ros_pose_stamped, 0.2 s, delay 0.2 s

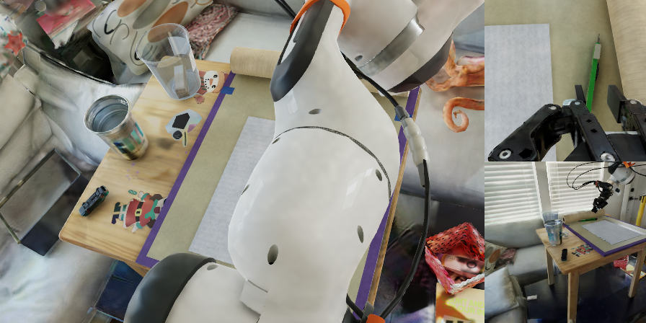R 708 -106 89, 22 58 -79, 95 -31 4, 30. Camera 151 -179 724, 51 26 -82, 13 -97 -22
pose: {position: {x: 0.7081, y: -0.1057, z: 0.0891}, orientation: {x: -0.760, y: -0.562, z: -0.274, w: 0.177}}
gripper: {position: 0.0301}

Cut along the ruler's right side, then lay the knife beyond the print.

pose: {position: {x: 0.7096, y: -0.1078, z: 0.0715}, orientation: {x: -0.811, y: -0.478, z: -0.292, w: 0.170}}
